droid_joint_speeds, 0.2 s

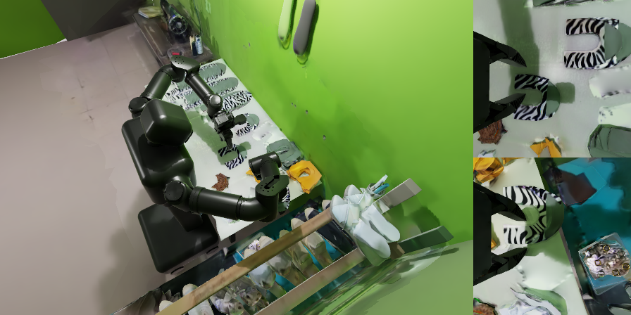R joints 71 -136 -55 -111 109 -64 -16, 394 -259 13, 0 -6 -100, -95 31 -2, 67. L joints 82 135 67 -122 168 11 73, 340 106 51, 0 1 -100, 2 -100 -1, 66. Camera 16 -601 1225, 25 44 -86, 87 -49 0

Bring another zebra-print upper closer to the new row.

[0.00, 0.00, 0.00, 0.00, 0.00, 0.00, 0.00, 0.28, 0.01, 0.01, 0.01, 0.00, 0.00, -0.01, 0.00, 0.30]
